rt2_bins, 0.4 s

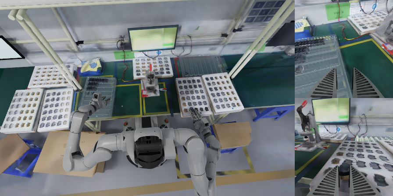R 303 -410 73, 94 20 -29, 20 -98 0, 26. L 451 317 145, 67 -25 -70, -34 -94 0, 41. Camera -167 9 1290, 46 -3 -89, -8 -100 -1

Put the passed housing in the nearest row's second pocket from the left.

0 128 128 126 128 128 122 214 128 128 128 128 128 128 165
